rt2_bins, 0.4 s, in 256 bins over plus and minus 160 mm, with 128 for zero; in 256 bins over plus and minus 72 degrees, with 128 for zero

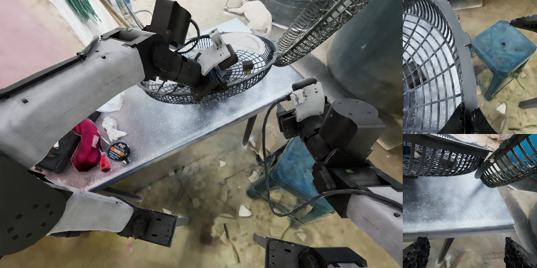R 366 -138 165, 90 25 -35, 37 -88 30, 61. L 366 40 200, 30 -67 -68, -90 -43 3, 7. Camera 57 -2 557, 42 18 -89, 20 -97 -10

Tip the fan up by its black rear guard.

0 134 137 123 127 124 130 92 133 126 137 128 131 129 255
